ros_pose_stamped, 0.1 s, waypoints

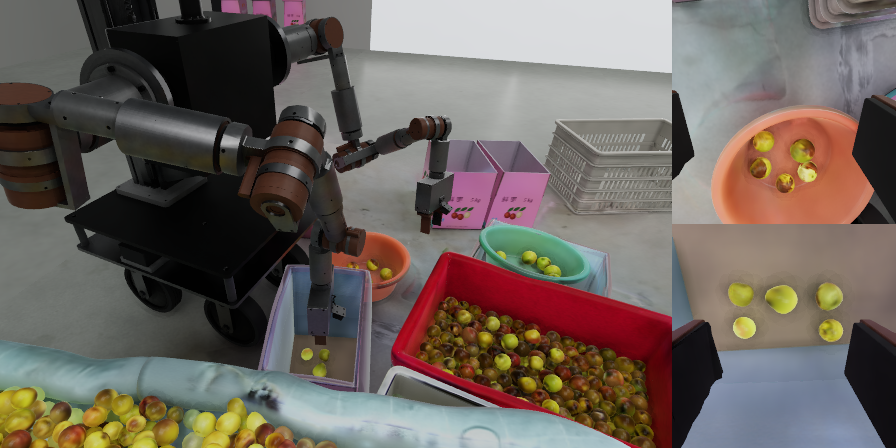R 427 -134 190, 0 0 -100, 35 -94 0, 57. L 572 286 276, 7 -17 -98, -23 -96 15, 64. Base. Camera 742 -724 952, -35 75 -56, 90 43 0
right_pose: {position: {x: 0.4269, y: -0.1338, z: 0.1901}, orientation: {x: 0.984, y: 0.179, z: -0.001, w: 0.000}}
right_gripper: {position: 0.0566}
left_pose: {position: {x: 0.5718, y: 0.2855, z: 0.2755}, orientation: {x: 0.989, y: -0.112, z: 0.045, w: 0.080}}
left_gripper: {position: 0.0644}
base: {forward: 0.0000, left: 0.0000, turn_left: 0.000}

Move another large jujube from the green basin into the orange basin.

right_pose: {position: {x: 0.4269, y: -0.1340, z: 0.1983}, orientation: {x: 0.984, y: 0.177, z: 0.002, w: 0.001}}
right_gripper: {position: 0.0561}
left_pose: {position: {x: 0.5857, y: 0.2901, z: 0.2870}, orientation: {x: 0.989, y: -0.112, z: 0.044, w: 0.082}}
left_gripper: {position: 0.0639}
base: {forward: -0.0001, left: 0.0001, turn_left: 0.000}
